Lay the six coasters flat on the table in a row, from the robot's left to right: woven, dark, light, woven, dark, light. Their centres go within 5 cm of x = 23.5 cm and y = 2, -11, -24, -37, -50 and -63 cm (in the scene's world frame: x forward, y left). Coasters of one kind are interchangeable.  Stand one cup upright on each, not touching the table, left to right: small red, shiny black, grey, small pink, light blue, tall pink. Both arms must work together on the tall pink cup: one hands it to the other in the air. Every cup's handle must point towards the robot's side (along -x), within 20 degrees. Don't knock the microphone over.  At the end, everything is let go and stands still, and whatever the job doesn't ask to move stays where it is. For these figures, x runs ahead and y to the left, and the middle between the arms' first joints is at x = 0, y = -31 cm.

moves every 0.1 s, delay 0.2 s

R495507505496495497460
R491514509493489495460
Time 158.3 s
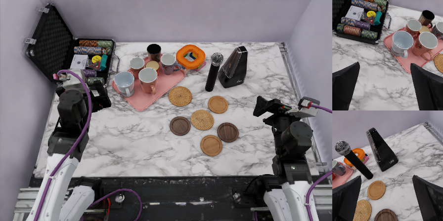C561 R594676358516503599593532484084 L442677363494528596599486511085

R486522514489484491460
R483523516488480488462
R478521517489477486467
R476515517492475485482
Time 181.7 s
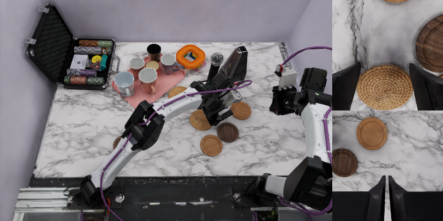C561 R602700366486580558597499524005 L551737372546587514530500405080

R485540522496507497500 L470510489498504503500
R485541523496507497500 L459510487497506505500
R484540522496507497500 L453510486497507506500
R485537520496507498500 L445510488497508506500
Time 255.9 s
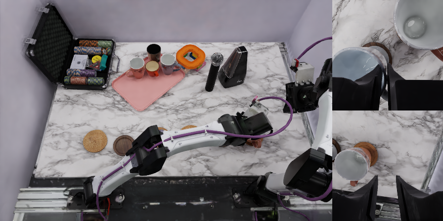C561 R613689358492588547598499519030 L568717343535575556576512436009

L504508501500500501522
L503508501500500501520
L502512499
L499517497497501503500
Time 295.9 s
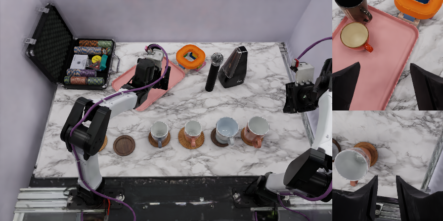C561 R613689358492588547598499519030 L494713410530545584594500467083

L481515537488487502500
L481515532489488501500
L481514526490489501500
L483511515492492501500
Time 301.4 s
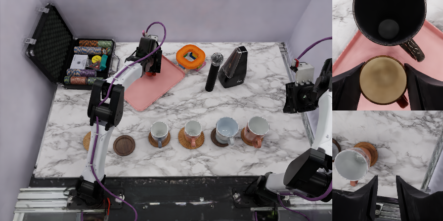C561 R613689358492588547598499519030 L485731435513568572598501482063

L499500500499500500460
L499495500
L499489500
L499467500
L500445501
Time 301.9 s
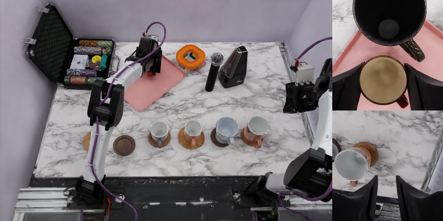C561 R613689358492588547598499519030 L485731435513569572598501482064

L501447502
L502457503503500498490
L501478499
L500485496
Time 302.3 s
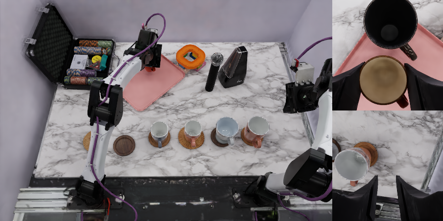C561 R613689358492588547598498519030 L485722436512570571598501482064

L501482500
L501480502504500498490
L502480503505500498490
L502480504505500498490
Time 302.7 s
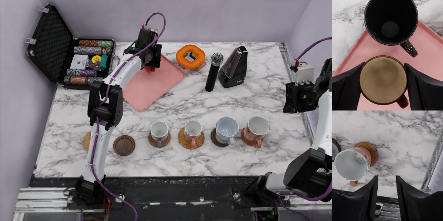C561 R613689358492588547598498519030 L484723434512572568598501482064

L502480504505500499490
L502481503505500499490
L501481503504500499490
L502483503504500498490
L502489503503500499490
L502496503
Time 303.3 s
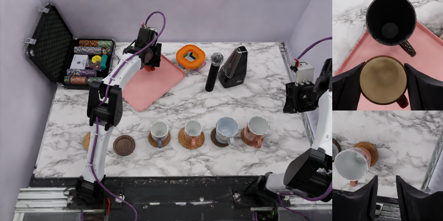C561 R613689358492588547598498519030 L484720434512571570598501482064

L501502501
L501504500
L501504500
L501504500
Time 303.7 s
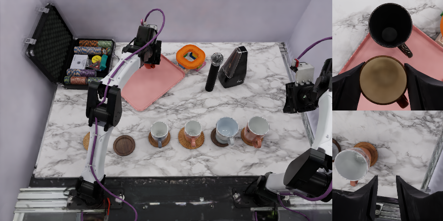C561 R613689358492588547598498519030 L484717435513569572598501482064

L501504500
L501504500
L501504500
L501504500
L500504500
L500504500
L492504487500502500490
L485504474500504501490
L481504467500505501490
L477494464501507502490
L476485468505508501490
L475487465505509501490
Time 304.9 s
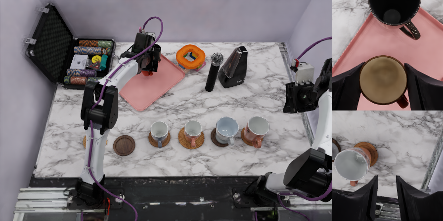C561 R613689358492588547598498519030 L481721427513572569598501480064

L475492461504509502490
L475497461503510502490
L476500460503510502490
L477502459502511502490
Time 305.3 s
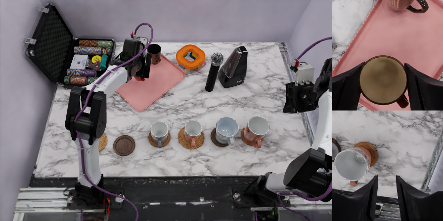C561 R613689358492588547598498519030 L473717417516569571597502475064

L476502458502511502490
L477502458502511502490
L478503457502511502490
L478505456501511502490
